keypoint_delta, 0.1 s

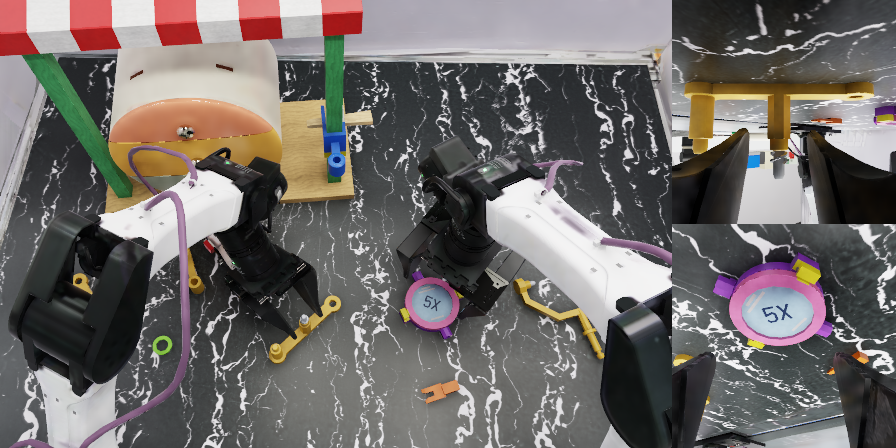R 148 784 289, 2 100 2, 77 0 -64, 89. L -50 812 255, 35 86 -38, 72 1 70, 43. Camera 853, 0 90 44, 100 0 0

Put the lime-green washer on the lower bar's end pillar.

R500500500496500503503500497 L500470499499500500505502506
